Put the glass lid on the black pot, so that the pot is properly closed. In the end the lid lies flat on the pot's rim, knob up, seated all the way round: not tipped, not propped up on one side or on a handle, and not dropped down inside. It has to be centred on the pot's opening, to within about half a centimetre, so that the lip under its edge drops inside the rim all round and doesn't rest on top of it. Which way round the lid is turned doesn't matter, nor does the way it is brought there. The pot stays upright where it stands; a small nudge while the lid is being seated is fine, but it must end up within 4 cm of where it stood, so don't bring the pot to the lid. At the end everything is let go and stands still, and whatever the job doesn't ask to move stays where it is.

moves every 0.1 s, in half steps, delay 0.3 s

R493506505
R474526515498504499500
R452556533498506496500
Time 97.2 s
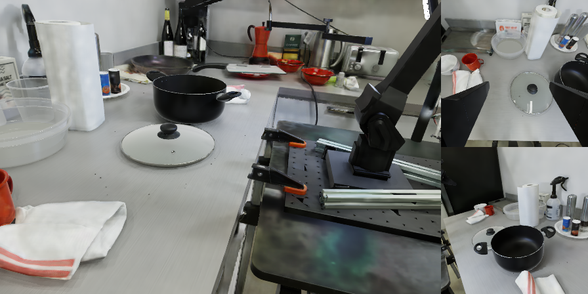C527 R487504399426565517522499598087

R436586548498510493500
R430610559498510493500
R432630566496512492500
R444648570496514492500
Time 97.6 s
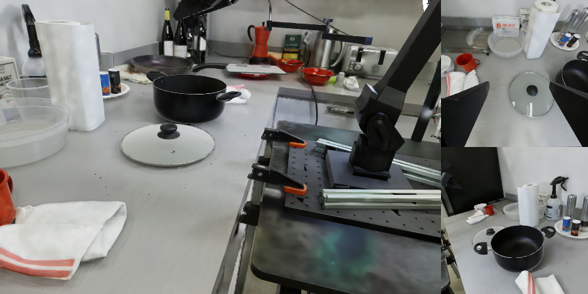C527 R482509402427566518523499597087

R459654568495514493500
R477652562495514493500
R492640553495512493500
R503618544497510495500
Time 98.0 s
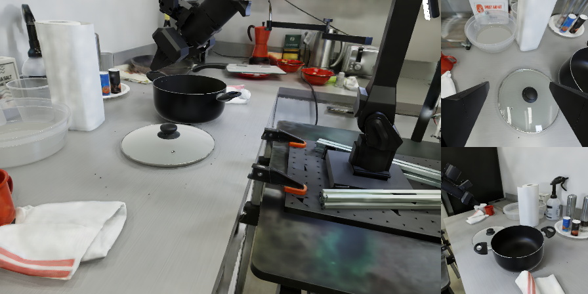C527 R468539416434571523533499595087

R508590530498508496500
R507554516
R503522505
R500504503
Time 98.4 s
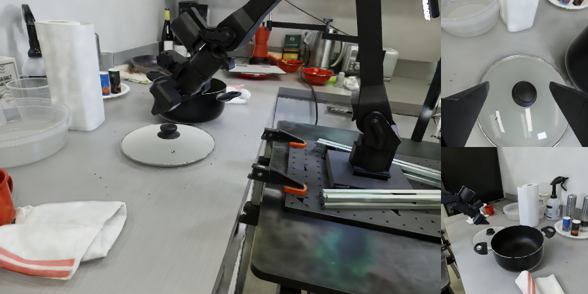C527 R467566426439575527540500592087

hold
hold
hold
hold
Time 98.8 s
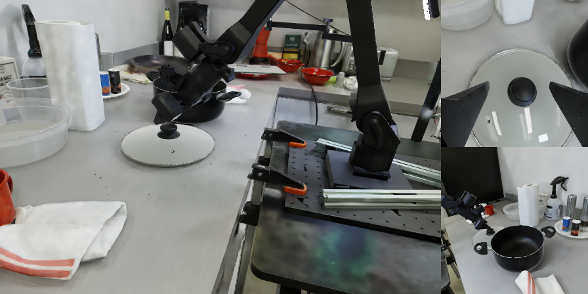C527 R468570428440575527541500591087

R497506503
R495512506
R496514507
R498512506
R496512505
R496512505
R498510506
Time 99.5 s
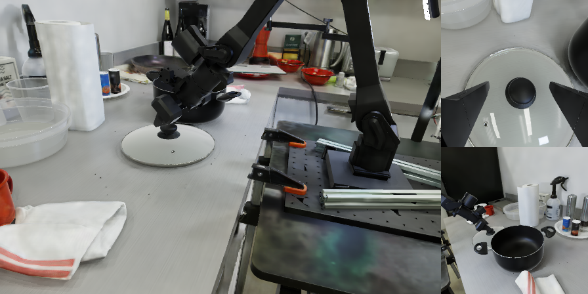C527 R468573429440575528542500591087

R499510502
R498510499
R500510500
R500510500
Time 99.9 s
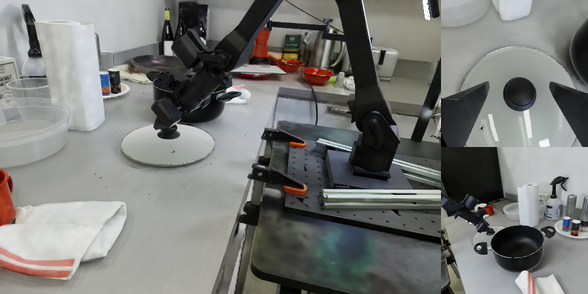C527 R467575430440575528542500591087

R500510500
R500508500
R500508500
R500510500
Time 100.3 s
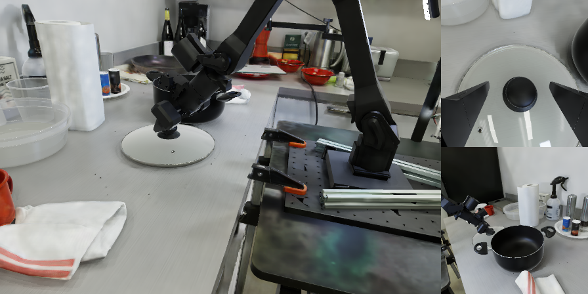C527 R467577430440575528542500591087

R500510500
R500510500
R500510500
R500508500
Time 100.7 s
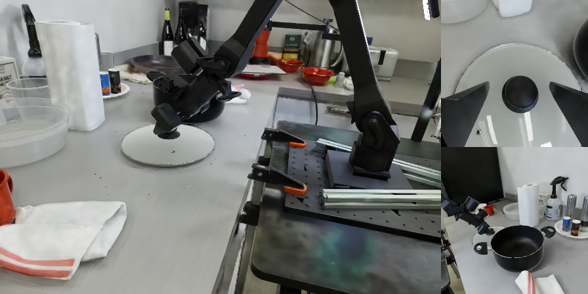C527 R467578430440575528542500591087

R501504498
hold
hold
hold
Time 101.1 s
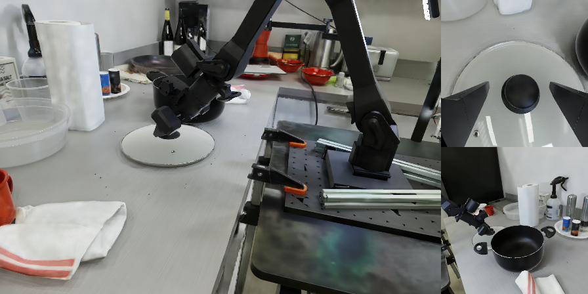C527 R467580430440575528542500591087

hold
R500502500498500499460
R500500503498500499460
R500500500500500500460
R500500500500500500460
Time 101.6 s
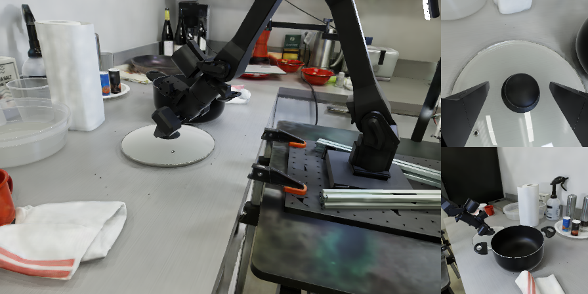C527 R467580430440575527542500591087

R500500500500500500460
R499500502500500500461
R500500500500500500461
R498498499500500500461
